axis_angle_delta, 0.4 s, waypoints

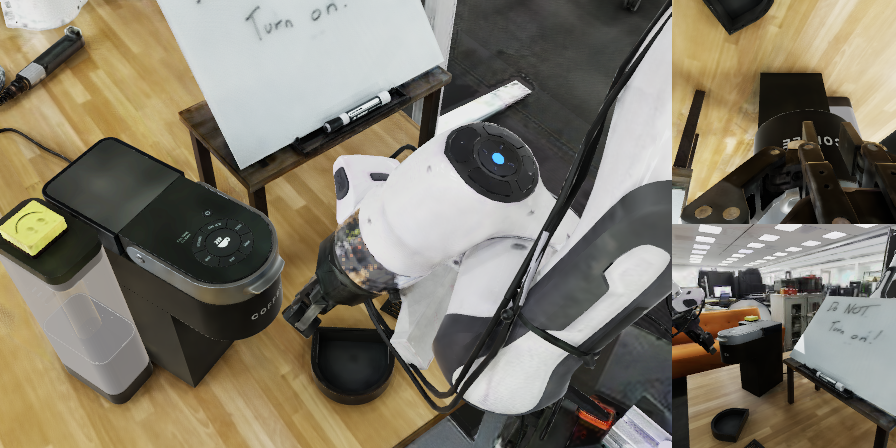R 460 46 266, 49 7 -87, -6 100 5, 23. Camera 188 381 923, 36 -53 -77, -83 -56 0

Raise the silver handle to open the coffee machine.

position: 0.0 -0.1 0.2; rotation: 0.67 -0.51 -0.54 0.5; gripper: 2.2
